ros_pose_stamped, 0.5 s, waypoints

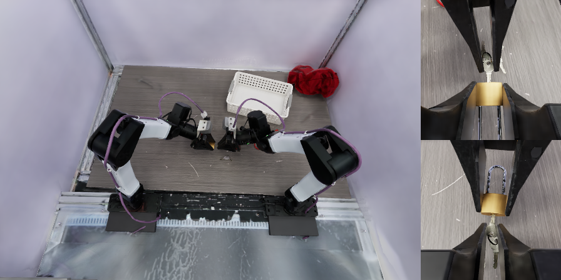R 233 -23 82, 3 93 -37, 100 -4 -3, 15. L 237 9 80, -16 -92 -35, -99 17 1, 30. Camera -192 26 909, 48 -1 -88, 2 -100 2
right_pose: {position: {x: 0.2333, y: -0.0228, z: 0.0818}, orientation: {x: -0.602, y: -0.568, z: -0.397, w: 0.396}}
right_gripper: {position: 0.0147}
left_pose: {position: {x: 0.2374, y: 0.0089, z: 0.0796}, orientation: {x: 0.532, y: -0.626, z: 0.363, w: 0.440}}
left_gripper: {position: 0.0297}

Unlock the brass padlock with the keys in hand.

right_pose: {position: {x: 0.2351, y: -0.0128, z: 0.0818}, orientation: {x: -0.613, y: -0.553, z: -0.381, w: 0.417}}
right_gripper: {position: 0.0081}
left_pose: {position: {x: 0.2373, y: 0.0109, z: 0.0796}, orientation: {x: 0.529, y: -0.631, z: 0.370, w: 0.431}}
left_gripper: {position: 0.0000}
